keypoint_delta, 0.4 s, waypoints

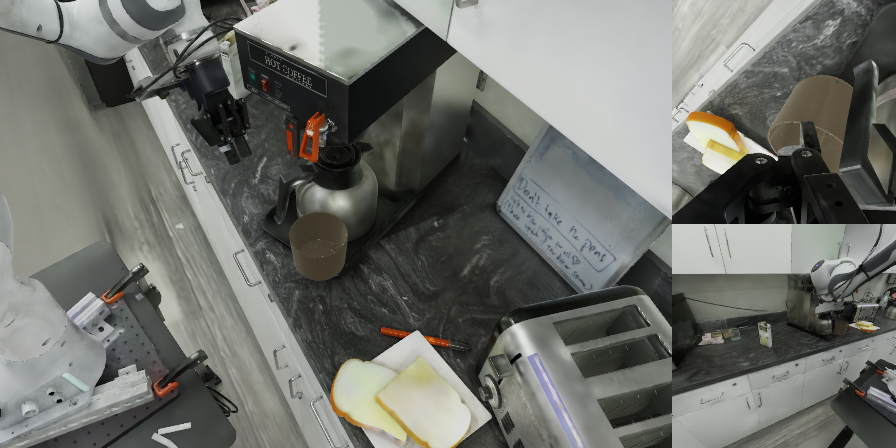R -174 630 692, 36 79 -49, 39 35 85, 34. Camera 830, 0 77 64, 100 0 0

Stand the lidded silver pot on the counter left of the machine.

R540568542491462464537448446
